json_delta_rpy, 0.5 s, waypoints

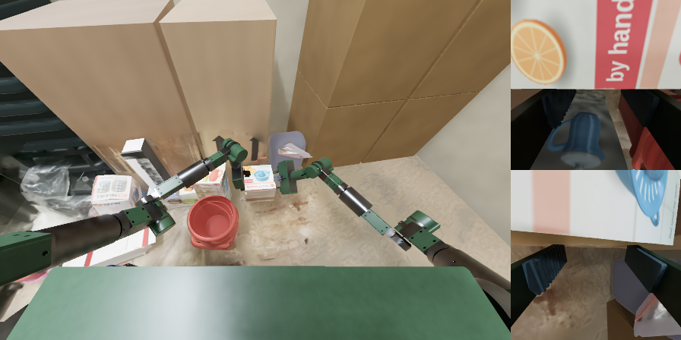R 664 -98 214, 42 41 -81, 86 10 50, 72. L 636 73 223, 2 -13 -99, -99 -12 0, 55. Base. Camera 139 1 972, 62 1 -79, 0 -100 -1

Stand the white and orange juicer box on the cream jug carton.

{"right": {"position": {"x": -8.2, "y": 19.4, "z": 86.7}, "rotation": {"roll": -0.2, "pitch": 0.2, "yaw": -2.8}, "grip": 0.82}, "left": {"position": {"x": -1.2, "y": 20.3, "z": 88.9}, "rotation": {"roll": -0.2, "pitch": 0.2, "yaw": -2.4}, "grip": 0.62}}
